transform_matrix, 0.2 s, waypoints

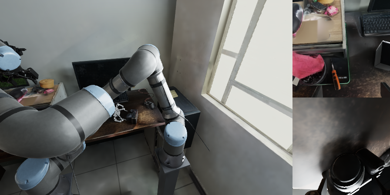R 394 -120 61, 6 -79 -61, 80 -33 50, 69. L 377 381 426, 47 1 -88, -2 -100 -2, 87. Camera -422 -21 760, 80 -26 -55, -31 -95 0
right matrix: 0.593 0.804 0.055 0.394 0.517 -0.327 -0.791 -0.120 -0.618 0.497 -0.609 0.061; gripper: 0.069
left matrix: 0.883 -0.018 0.468 0.377 -0.024 -1.000 0.006 0.381 0.468 -0.016 -0.884 0.426; gripper: 0.087

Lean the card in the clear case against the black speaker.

right matrix: 0.594 0.803 0.057 0.392 0.519 -0.328 -0.789 -0.104 -0.615 0.498 -0.612 0.081; gripper: 0.070
